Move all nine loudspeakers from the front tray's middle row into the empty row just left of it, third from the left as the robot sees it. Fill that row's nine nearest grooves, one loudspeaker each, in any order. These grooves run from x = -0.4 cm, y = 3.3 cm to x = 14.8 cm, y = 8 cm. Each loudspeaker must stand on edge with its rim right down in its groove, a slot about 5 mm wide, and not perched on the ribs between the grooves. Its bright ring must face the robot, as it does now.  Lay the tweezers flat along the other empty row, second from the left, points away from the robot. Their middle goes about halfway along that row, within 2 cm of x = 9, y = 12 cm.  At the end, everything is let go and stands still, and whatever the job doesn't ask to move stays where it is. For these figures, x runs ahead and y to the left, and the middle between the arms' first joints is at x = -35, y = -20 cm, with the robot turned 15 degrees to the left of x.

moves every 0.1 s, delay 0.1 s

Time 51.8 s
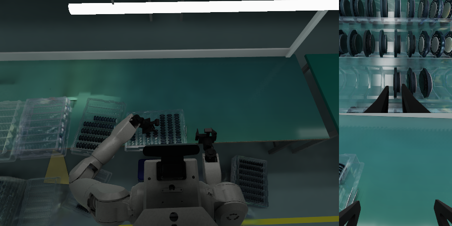C564 R564811371496537593600497505089e565801212 L479833376553584503507499400016e390783284

hold
hold
L500499500501500500495
L500499500501500500495
L500499500500500500493
L499500500500500500494
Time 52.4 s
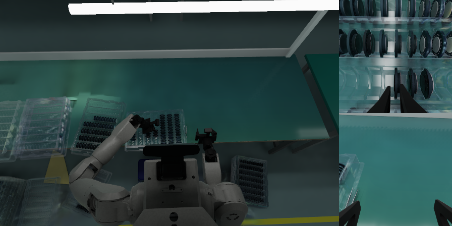C564 R564811371496537593600497505089e565801212 L479833376553584504507500400009e390783284

L499499500500500500495
hold
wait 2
L500492501
L499484501
L498476499
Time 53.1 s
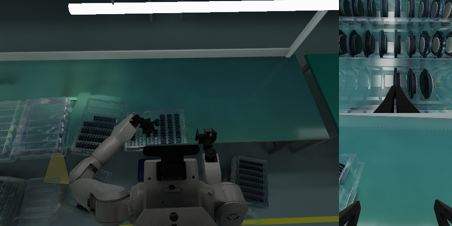C564 R564811371496537593600497505089e565801212 L480831375553585503507500400003e389782283

L497471497
L492472492
L486478488
L479489477
L476500470
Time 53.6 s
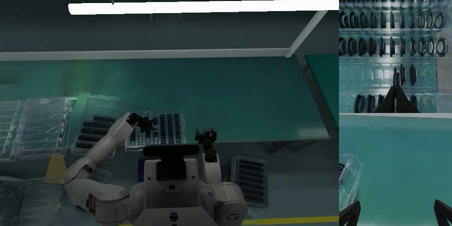C564 R564811371496537593600497505089e565801212 L474819370554584505507501400003e383778280

L479505472
L483509477
L486509482
L492506487
L494509493
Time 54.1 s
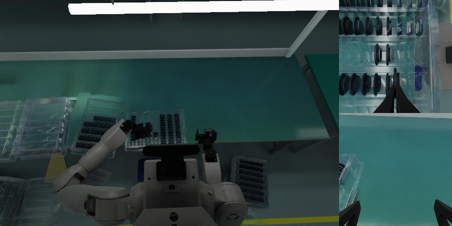C564 R564811371496537593600497505089e565801212 L468824360553585502507499400003e376775271

L497511497
L498511498
L498510498
L498509499
L500508499
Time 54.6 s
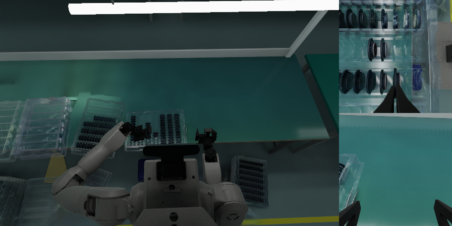C564 R564811371496537593600497505089e565801212 L467827360553585503507500400003e376775269

L500508500
L501508500
L501508500
L501505500
L501502500
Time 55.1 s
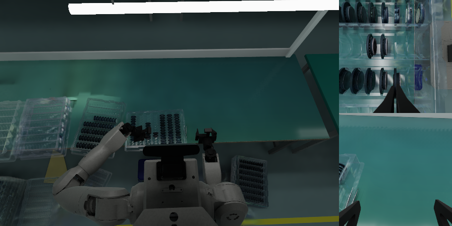C564 R564811371496537593600497505089e565801212 L467829360553585503507500400003e377776269

hold
hold
L500503500
L500506499
L500508499
L501509499
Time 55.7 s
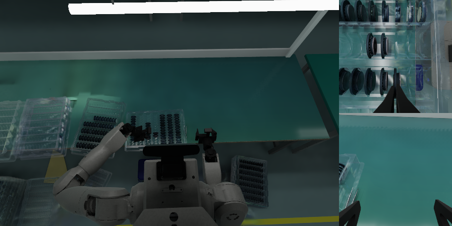C564 R564811371496537593600497505089e565801212 L467831360553585504507500400003e377776269

L501508499
L500506500
L500503500
hold
hold
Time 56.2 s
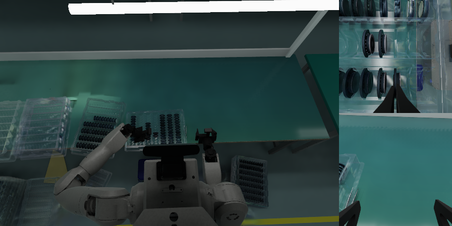C564 R564811371496537593600497505089e565801212 L467833360553584504507500400003e378777268

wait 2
L500500500500500500515
L500500500500500500515
L500494500500500500510
L499487500
L499482501
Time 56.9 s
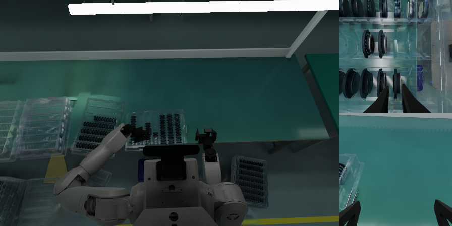C564 R564811371496537593600497505089e565801212 L468832359553584503507500400016e378777269

L501480501
L506481507
L511482512
L520489518
L527494521
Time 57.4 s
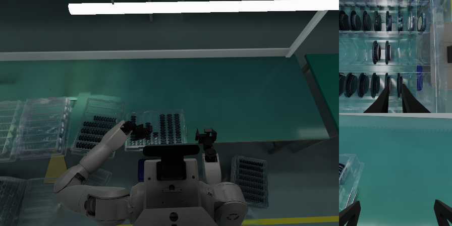C564 R564811371496537593600497505089e565801212 L473825365553585504507500400016e380777274

L521498515
L515502512
L511506510
L507507508
L507506503
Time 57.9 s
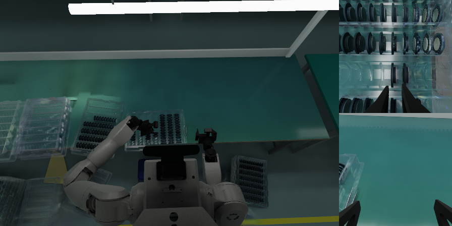C564 R564811371496537593600497505089e565801212 L479827370554584504507500400016e385781280

L503508503
L502509502
L501508501
L500506501
L500507501
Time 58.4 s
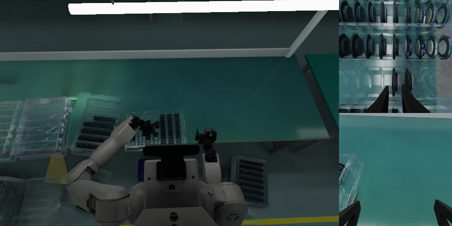C564 R564811371496537593600497505089e565801212 L480830371554584503507499400016e388782280

L499508500
L500508499
L500506499
L500504499
hold
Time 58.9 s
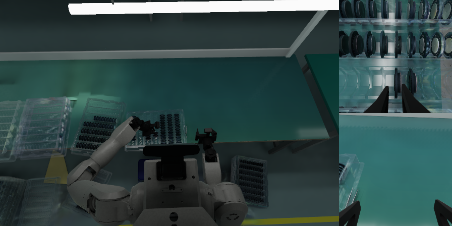C564 R564811371496537593600497505089e565801212 L480833371553584504507500400016e388783280

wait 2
L500500500500500500495
L499500500500500500495
L500500500500500500493
L500501500500500500494
L499500500500500500495
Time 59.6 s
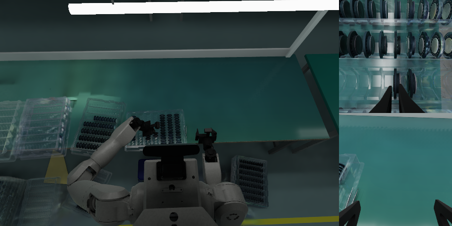C564 R564811371496537593600497505089e565801212 L480833371554584504507500400003e388783280

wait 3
L499493500
L499484501
L498476500
L498470497
L493471491
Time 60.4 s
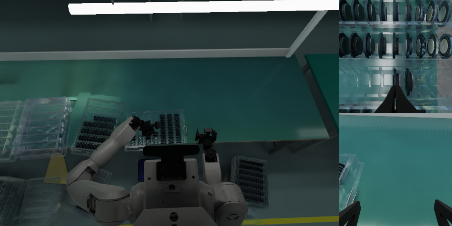C564 R564811371496537593600497505089e565801212 L480827369553585502506499400003e386781279

L487476488
L479488478
L476498470
L480504473
L484507477
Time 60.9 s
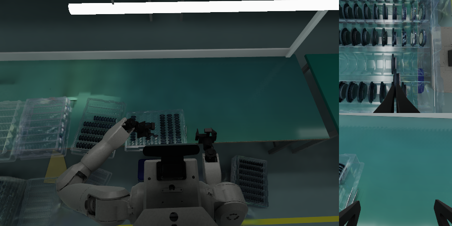C564 R564811371496537593600497505089e565801212 L470821360553585503507500400003e378776272

L487507482
L492504487
L493508494
L497510497
L498510499
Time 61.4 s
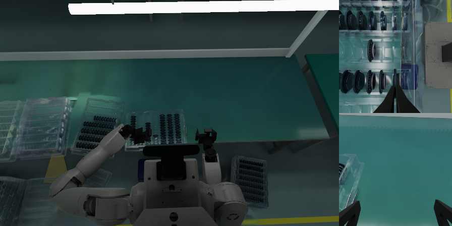C564 R564811371496537593600497505089e565801212 L468825354553585503506499400003e374774266

L499507499
L499507499
L501506500
L501507501
L501507501
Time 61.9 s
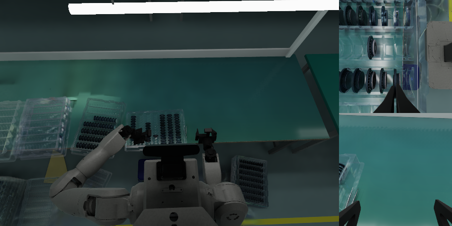C564 R564811371496537593600497505089e565801212 L467828355553585504507500400003e374774266

L501506500
L501503500
hold
hold
hold
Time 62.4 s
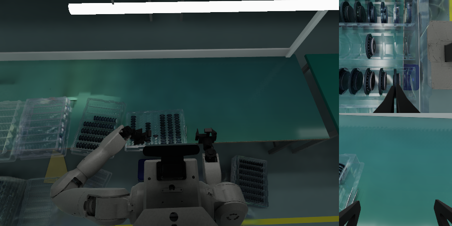C564 R564811371496537593600497505089e565801212 L467829355553584504507500400003e375775265

L501502500
L501505500
L500507499
L500508499
L500508499
L500507500
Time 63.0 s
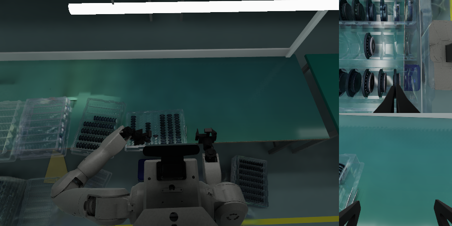C564 R564811371496537593600497505089e565801212 L468832355553584504507500400003e376776265

L500504500
hold
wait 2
L500501499500500501515
L500501499500500500515
L500493500500500500510
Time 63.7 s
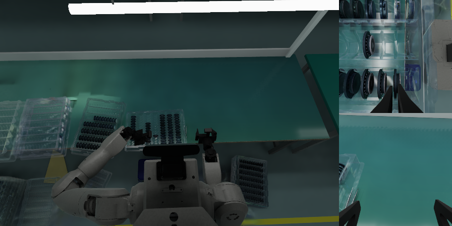C564 R564811371496537593600497505089e565801212 L468833355553585504507500400016e376776265

L498486501
L500481502
L502479501
L506480508
L511483511
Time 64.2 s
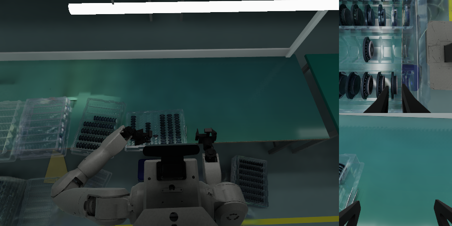C564 R564811371496537593600497505089e565801212 L469828355553585503507499400016e377776267

L520489518
L526493521
L520497515
L514500512
L511505510
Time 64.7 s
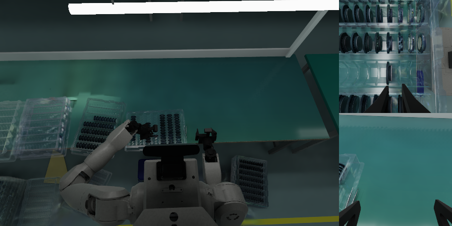C564 R564811371496537593600497505089e565801212 L478824363554584504506501400016e382780275

L507506507
L507506503
L503507503
L501508503
L502506501
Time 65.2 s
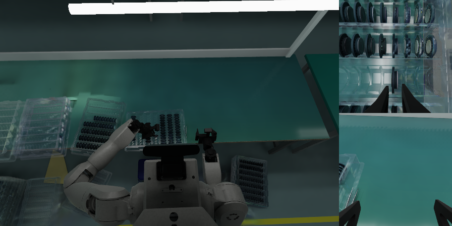C564 R564811371496537593600497505089e565801212 L480830365553585503507499400016e385782277

L501505501
L500506501
L499507500
L499507500
L500504500
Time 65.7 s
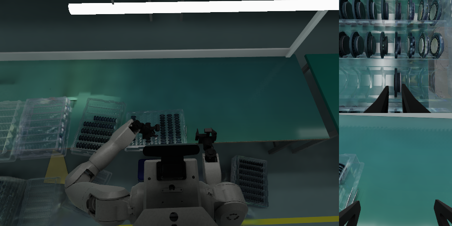C564 R564811371496537593600497505089e565801212 L480832366553585504507500400016e386783277

L500502499
hold
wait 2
L500499500500500500495
L500499500500500500495
L500499500500500500493
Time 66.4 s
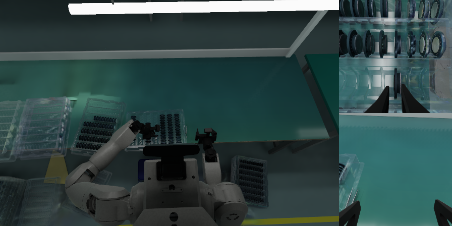C564 R564811371496537593600497505089e565801212 L480833366553585504507500400010e387783277

L500500500500500500494
L499500500500500500495
hold
hold
hold
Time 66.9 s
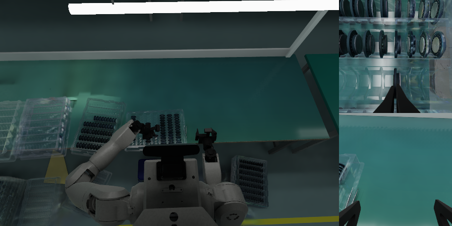C564 R564811371496537593600497505089e565801212 L480833366553585504507500400003e386782277

L499492500
L499484501
L499476500
L498471496
L492472492
L486477488
L479489478
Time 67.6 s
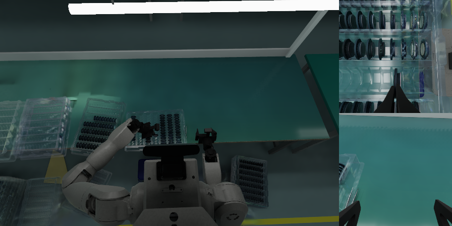C564 R564811371496537593600497505089e565801212 L478821364554584505507501400003e382779275

L476499470
L479504473
L483508478
L486509482
L491506487
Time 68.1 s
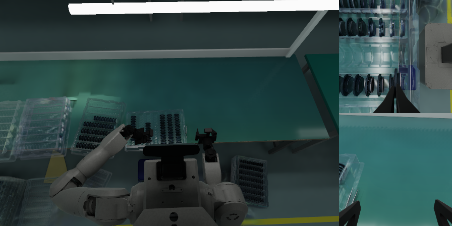C564 R564811371496537593600497505089e565801212 L469823351553585503507499400003e374773265

L494509493
L497511497
L498511498
L498509499
L499508499
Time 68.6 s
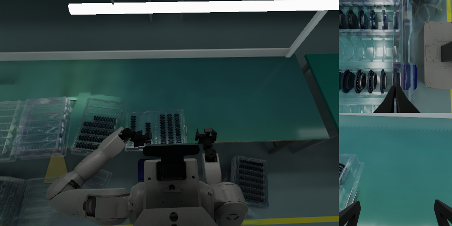C564 R564811371496537593600497505089e565801212 L468826350553585503507500400003e373773262

L501507500
L501508501
L501508500
L501507500
L501504500
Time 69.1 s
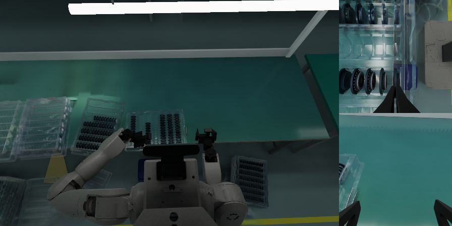C564 R564811371496537593600497505089e565801212 L468829350553585503507500400003e373774262

hold
hold
hold
L500503501
L500505501
L500507500
